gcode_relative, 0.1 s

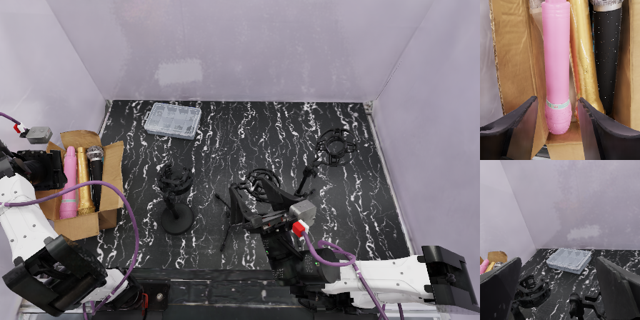R 177 -21 374, 86 32 39, 44 -86 -26, 77. L 274 515 213, 62 13 -77, 10 -99 -9, 42. Camera -82 4 899, 53 0 -85, 1 -100 1

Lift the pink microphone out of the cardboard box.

T1 G91 G1 X0.0 Y0.0 Z0.0 A0.0 B0.0 C0.0 S77.9
T2 G91 G1 X0.9 Y1.1 Z-9.8 A-0.5 B3.8 C0.5 S42.4
